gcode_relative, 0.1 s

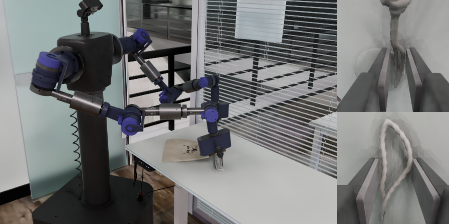R 665 -50 27, 15 13 -98, -75 -63 -20, 27. L 556 340 35, 3 0 -100, -91 -41 -3, 13. Camera 977 -1620 878, -32 88 -34, 94 34 0

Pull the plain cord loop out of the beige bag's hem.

T1 G91 G1 X1.9 Y-1.5 Z-0.6 A0.1 B0.1 C0.7 S0.0
T2 G91 G1 X0.4 Y2.9 Z0.3 A0.0 B0.1 C-0.8 S0.0
